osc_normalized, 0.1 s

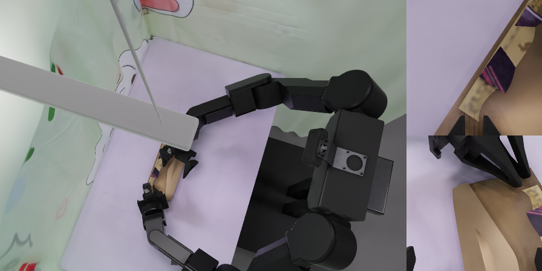R 461 101 61, 4 82 -58, 95 -22 -24, 90. L 524 191 24, 41 -65 -64, -84 -54 0, 13. Camera 299 258 1334, 8 -24 -97, -95 -32 0

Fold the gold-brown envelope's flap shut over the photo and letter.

[0.003, 0.001, -0.002, 0.000, 0.000, 0.000, -0.79, 0.001, -0.001, -0.007, 0.000, 0.000, 0.000, 0.75]
